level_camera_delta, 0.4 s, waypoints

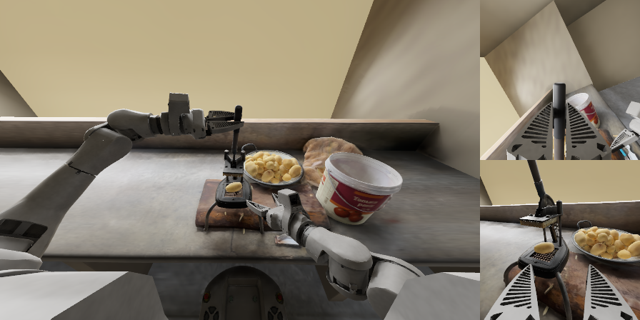R 92 451 390, -35 42 84, 93 6 36, 113. L -4 137 464, 97 1 22, 19 46 -87, 25. Base. Camera 693, 0 54 84, 100 0 0

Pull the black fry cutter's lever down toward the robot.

R500500500500500500501 L498520475515499500497 B500500498
